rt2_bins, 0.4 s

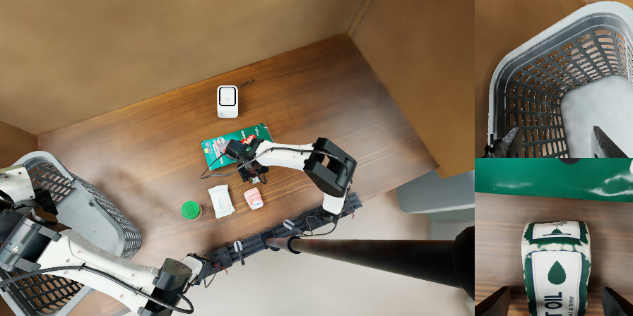R 254 -48 14, -2 -2 -100, 6 -100 2, 68. L 312 548 381, 57 55 -61, 21 -82 -54, 45. Camera 52 100 936, 30 -12 -95, -37 -93 0

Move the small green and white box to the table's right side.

0 127 128 127 128 129 128 255 128 128 128 128 128 128 141
